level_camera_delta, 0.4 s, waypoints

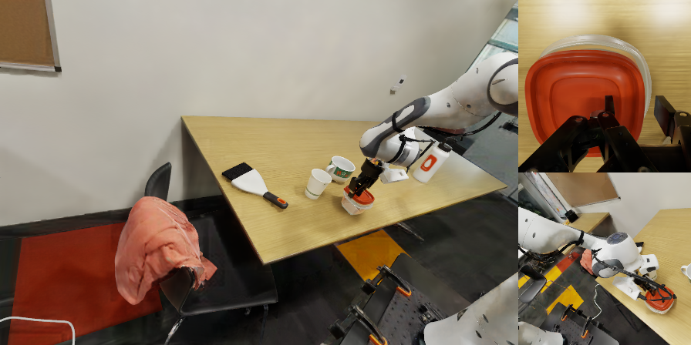R 578 578 825, 0 100 0, -87 0 -49, 43. Camera 671, 17 57 81, 96 -28 0

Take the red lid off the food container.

R499502503500500500498
